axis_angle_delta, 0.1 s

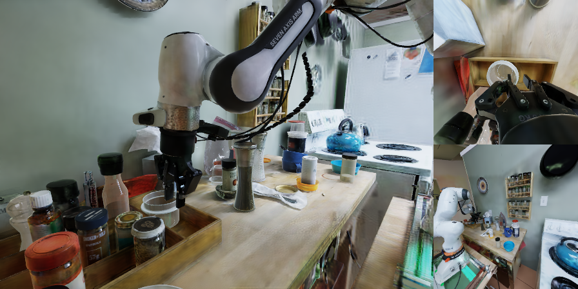R 479 450 85, 14 1 -99, -99 -4 -14, 38. Camera 79 723 301, 68 -70 -19, -72 -70 0

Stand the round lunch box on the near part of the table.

position: 0.3 0.2 -1.0; rotation: 0.77 -0.13 -0.62 0.1; gripper: 3.8
